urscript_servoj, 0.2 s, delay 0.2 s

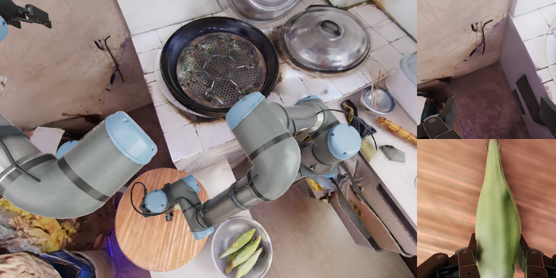R joints 24 -143 -89 -38 90 19, -153 197 170, 1 -1 -100, 100 7 1, 43. L joints -46 -53 -111 -84 70 41, 373 525 748, 50 0 -87, -3 -100 -2, 88. Camera -230 20 1221, 36 -2 -93, -7 -100 0
servoj([0.4199, -2.4945, -1.5551, -0.6670, 1.5723, 0.3325]) # right
rq_move(131) # right
servoj([-0.8032, -0.9183, -1.9305, -1.4686, 1.2226, 0.7143]) # left
rq_move(0) # left

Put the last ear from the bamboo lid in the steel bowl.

servoj([0.4203, -2.4640, -1.5609, -0.6877, 1.5715, 0.3330]) # right
rq_move(250) # right
